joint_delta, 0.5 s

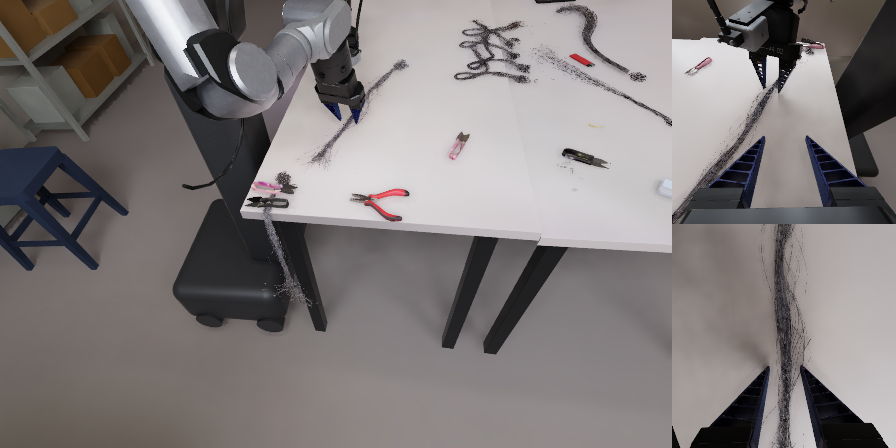R joints -34 -23 60 -106 -30 78 -89, 247 26 12, 11 33 -94, 95 -32 0, 45. L joints -33 80 -85 -97 -5 -37 56, 201 187 66, 5 -84 -53, -100 -6 1, 61. Camera 365 -774 552, -15 63 -76, 99 12 -10

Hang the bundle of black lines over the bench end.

R500504499503499500499455 L500500500500500500500501
